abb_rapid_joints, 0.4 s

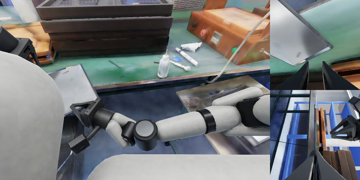R joints -43 17 -95 -116 -53 33 9, 315 249 1, 39 92 0, 0 0 100, 3. L joints -46 96 -28 -111 -97 -68 17, 436 399 74, 31 -12 -94, 21 98 -6, 21. Torso joints 360. Base. Camera 63 60 341, 70 0 -72, 0 -100 0
T_ROB_R: MoveAbsJ [-42.6,17.2,-95.2,-116.0,-53.1,32.6,9.2], vmax, fine, tool0;
T_ROB_R: g_MoveTo 3.0;
T_ROB_L: MoveAbsJ [-45.7,95.5,-27.7,-111.2,-96.6,-68.5,17.1], vmax, fine, tool0;
T_ROB_L: g_MoveTo 20.6;
Set_torso [360.0];
Set_base [0.0,0.0,0.0];

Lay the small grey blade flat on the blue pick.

T_ROB_R: MoveAbsJ [-36.1,18.0,-93.5,-112.5,-58.2,28.6,9.3], vmax, fine, tool0;
T_ROB_R: g_MoveTo 0.0;
T_ROB_L: MoveAbsJ [-44.3,93.4,-35.7,-114.0,-105.6,-58.8,19.3], vmax, fine, tool0;
T_ROB_L: g_MoveTo 20.2;
Set_torso [388.8];
Set_base [0.1,0.0,-0.2];
